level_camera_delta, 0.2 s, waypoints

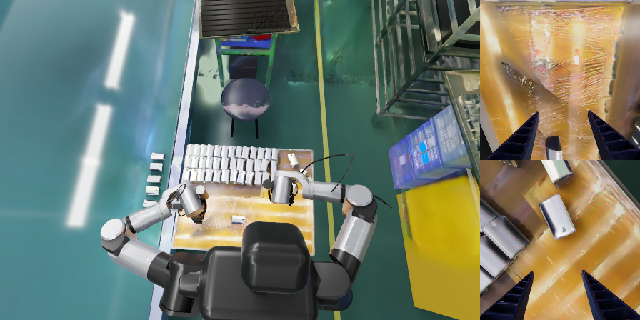R 192 1234 275, 19 97 18, 68 0 -74, 63. L -180 1235 195, 0 100 -1, 5 1 100, 64. Camera 1319, -1 94 34, 100 1 0

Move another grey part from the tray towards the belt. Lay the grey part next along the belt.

R509500506500497499501 L512500497500501500501
